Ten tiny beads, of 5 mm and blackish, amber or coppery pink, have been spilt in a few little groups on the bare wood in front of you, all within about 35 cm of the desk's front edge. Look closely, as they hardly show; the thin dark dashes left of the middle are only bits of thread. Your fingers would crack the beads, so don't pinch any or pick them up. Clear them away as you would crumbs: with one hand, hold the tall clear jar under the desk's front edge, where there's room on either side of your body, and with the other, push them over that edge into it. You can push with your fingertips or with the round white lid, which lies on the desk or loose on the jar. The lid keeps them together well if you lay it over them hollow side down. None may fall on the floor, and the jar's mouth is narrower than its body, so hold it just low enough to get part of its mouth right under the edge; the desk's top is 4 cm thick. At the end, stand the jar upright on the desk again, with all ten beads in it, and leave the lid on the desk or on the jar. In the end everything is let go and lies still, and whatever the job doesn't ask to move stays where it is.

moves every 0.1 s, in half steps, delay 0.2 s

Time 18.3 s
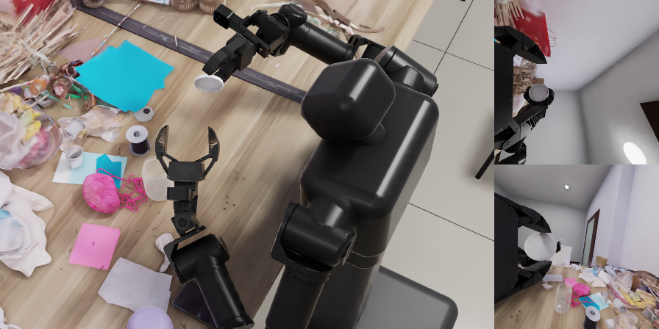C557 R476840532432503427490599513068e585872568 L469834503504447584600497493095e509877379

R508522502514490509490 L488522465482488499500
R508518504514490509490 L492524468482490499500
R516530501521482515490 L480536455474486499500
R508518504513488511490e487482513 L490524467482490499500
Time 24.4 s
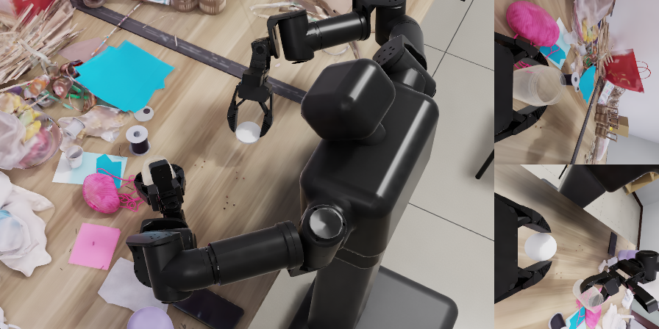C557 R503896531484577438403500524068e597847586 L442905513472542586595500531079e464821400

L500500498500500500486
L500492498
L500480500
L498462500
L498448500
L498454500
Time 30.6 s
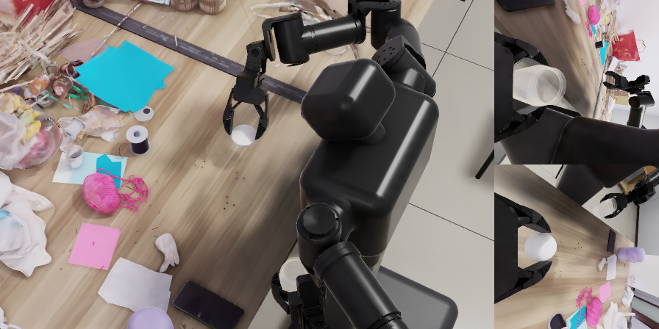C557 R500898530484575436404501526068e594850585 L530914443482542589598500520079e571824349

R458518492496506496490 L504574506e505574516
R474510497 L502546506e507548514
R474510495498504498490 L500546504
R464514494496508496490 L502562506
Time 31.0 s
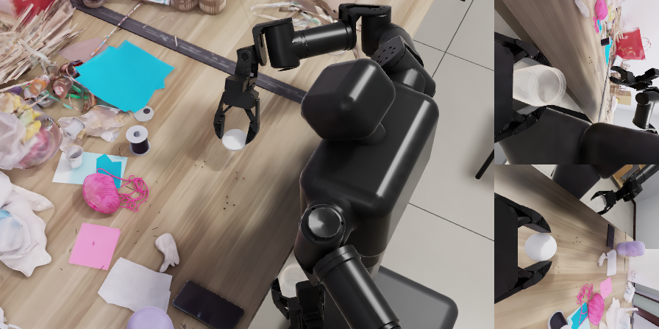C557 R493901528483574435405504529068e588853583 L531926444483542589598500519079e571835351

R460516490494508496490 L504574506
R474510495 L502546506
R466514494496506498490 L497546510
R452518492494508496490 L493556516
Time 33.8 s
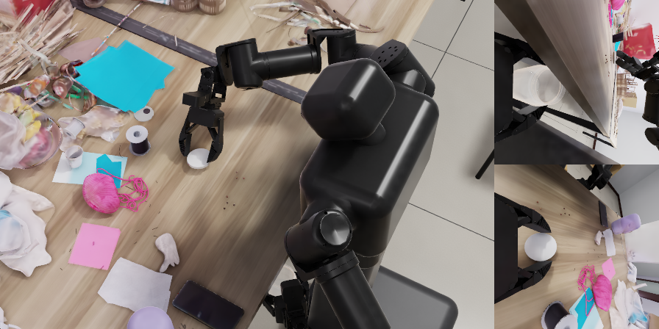C557 R469914523479569430410515542068e567862571 L523946454483542589598500519079e568857359

R526504459500486504500
R537504444498480504500
R541504438498478504500
R537504446498482502500
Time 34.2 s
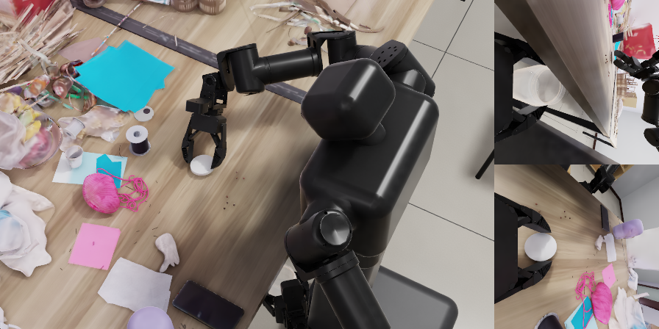C557 R472915517483568429408514536068e567863571 L523946454483542589598500519079e568857359

R537502448498482502500
R539502442498480502500
R535504446498482502500
R535504446498482504500e503518484
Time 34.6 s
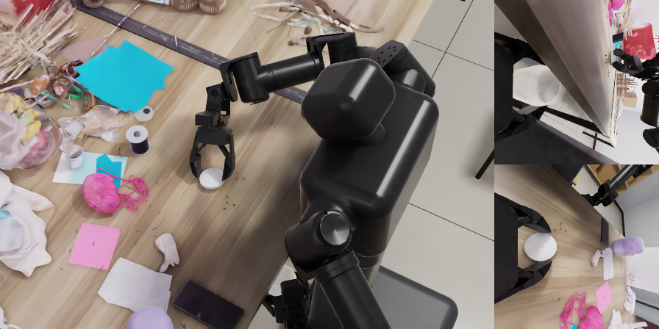C557 R479915506491567426403512522068e568865570 L523946454483542589598500519079e568857359

R539502440498480504500e501520482
R535500444498482502500
R531502443502482504500
R529504437504482506500
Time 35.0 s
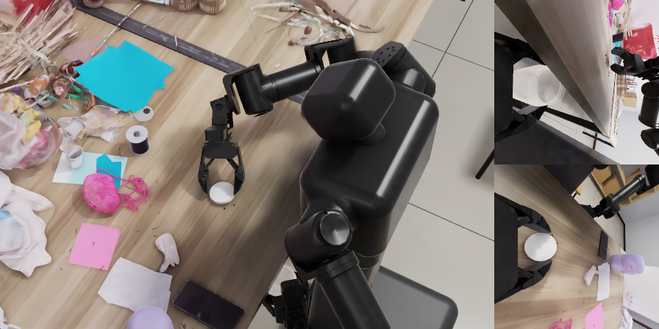C557 R487916495500566425401511509068e568867567 L523946454483542589598500519079e568857359

R527502443504484506500
R523502445506486506500
R523504437508484506500
R523502439506484506500
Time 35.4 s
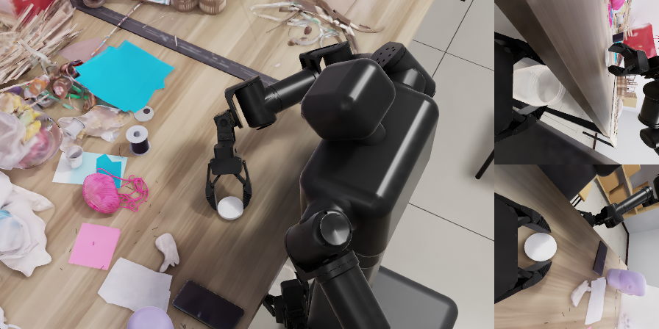C557 R492916484506568427400507498068e566869565 L523946454483542589598500519079e568857359

R523502441506486506500
R523504437508484506500
R523502441506484506500
R523504445508486504500
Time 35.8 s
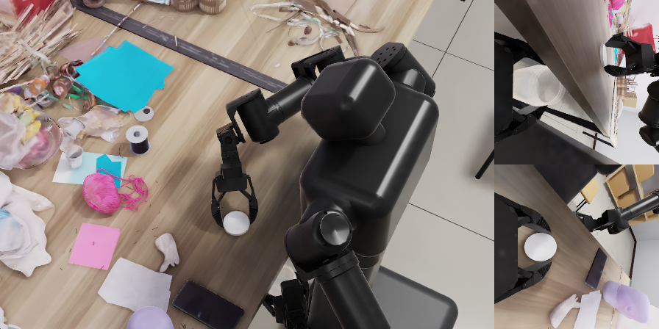C557 R497917472511572432401503487068e562870561 L523946454483542589598500519079e568857359

R527506439508484504500
R529502441506482504500
R532502456504484502500
R534502462502486500500
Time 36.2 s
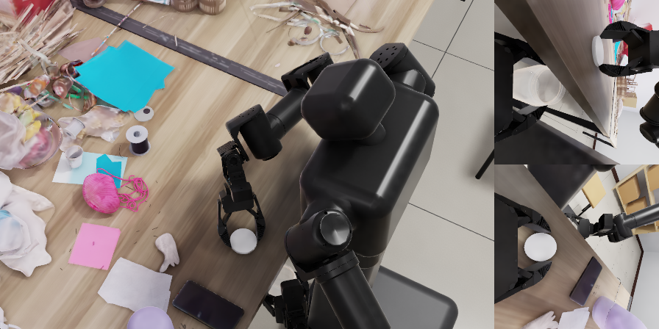C557 R502917459516576437403500476068e556870556 L523946454483542589598500519079e568857359

R534502466500486500500
R525502473500488500500
R517502483500494500500
R515500487
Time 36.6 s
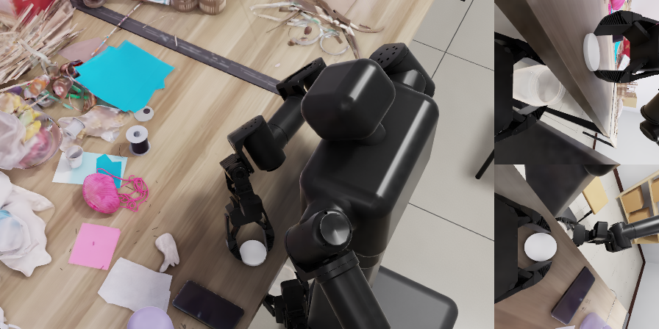C557 R508918452521577439406500467068e553871552 L523946454483542589598500519079e568857359

R517500489
R517502489
R514502491
R514502491
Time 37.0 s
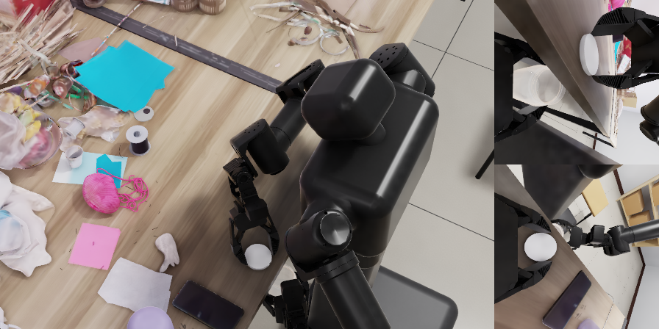C557 R511917449522577440406500465068e553871551 L523946454483542589598500519079e568857359

R514502491
R512502491
R508502494
R504502496
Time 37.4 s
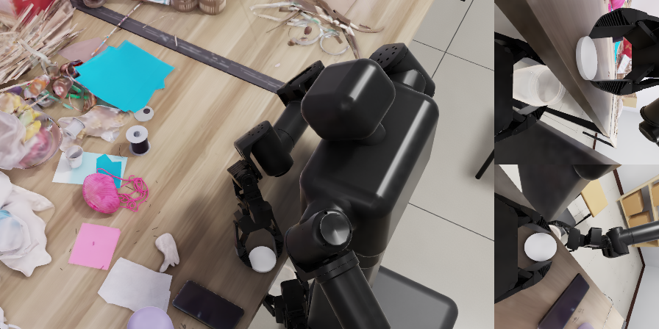C557 R513917448523577440406500465068e554872551 L523946454483542589598500519079e568857359

hold
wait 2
R519502489
R535502480
R549500472
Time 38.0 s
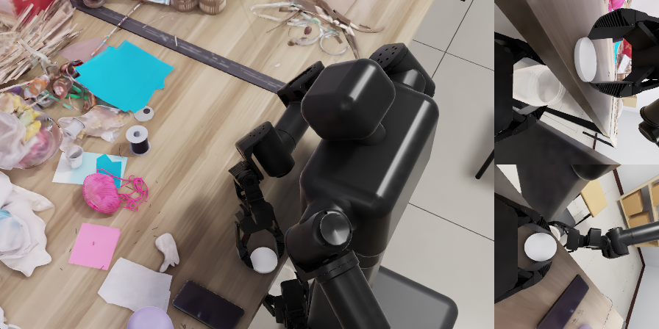C557 R514918447522577440406500465068e554873550 L523946454483542589598500519079e568857359

R549500472
R545500476
R539500480
R531500484
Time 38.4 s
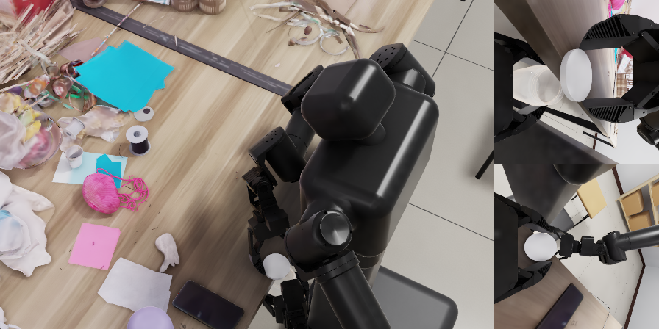C557 R523918442522577440406500465068e556875549 L523946454483542589598500519079e568857359

R527500485
R523500487
R523500487
R521500487
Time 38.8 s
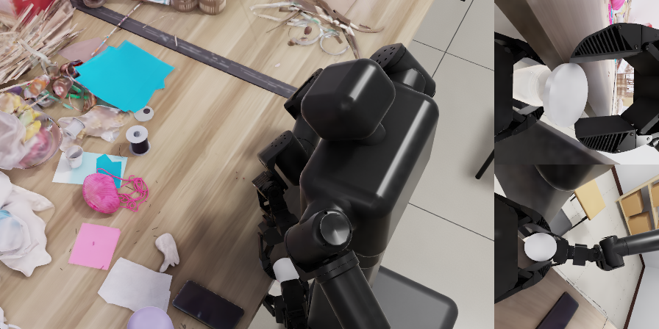C557 R529918439522577440406500465068e557876548 L523946454483542589598500519079e568857359

R519500489
R508482500
R497464512
R480470537500504502500
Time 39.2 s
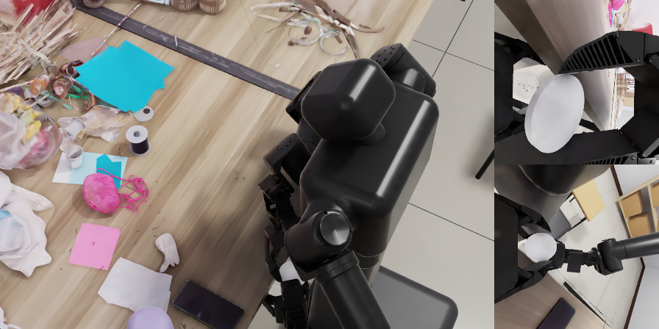C557 R532917438523577440406500465068e558877548 L523946454483542589598500519079e568857359

R469486559500510502500
R467492564500510500500
R467492562500510500500
R467496566500512502500
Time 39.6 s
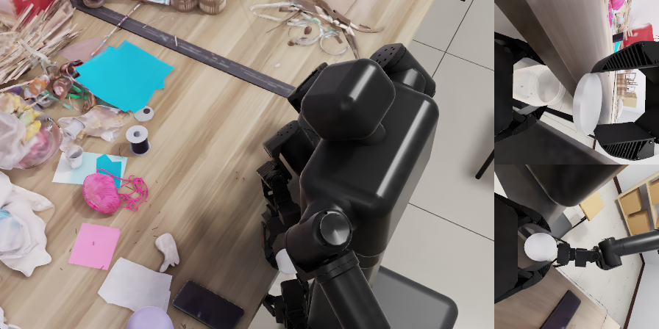C557 R529913446520577439405500469068e560875553 L523946454483542589598500519079e568857359

R467498566500512502500
R480498539500506500500
R480498539498506500500
R475500555498510500500
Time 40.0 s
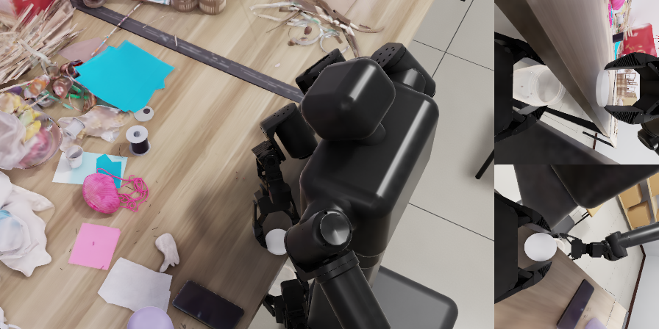C557 R523913459515577438403500476068e566872562 L523946454483542589598500519079e568857359

R464502570502514500500
R478498539500508500500
R478498541500506500500
R475500555500508500500
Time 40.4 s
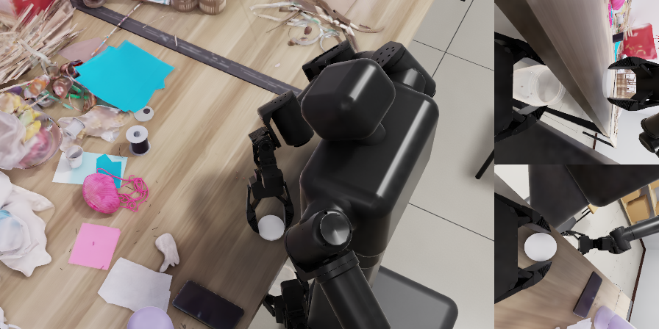C557 R518913469511577437402500482068e571869567 L523946454483542589598500519079e568857359

R466502570500514500500
R480500541500508500500
R478500541500508502500
R473498553500508502500
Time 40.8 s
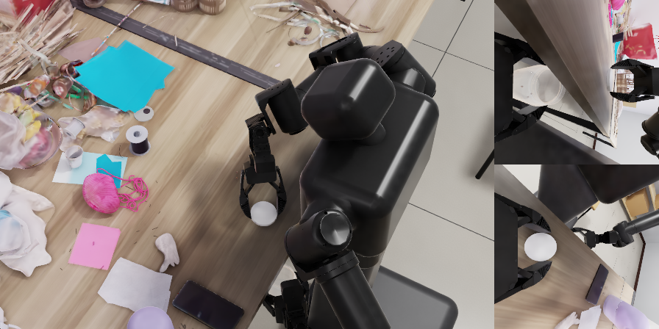C557 R513913479508577436401500489068e576867571 L523946454483542589598500519079e568857359

R466502570500512500500
R480500543500508500500
R478500543500508500500
R473500553500510500500
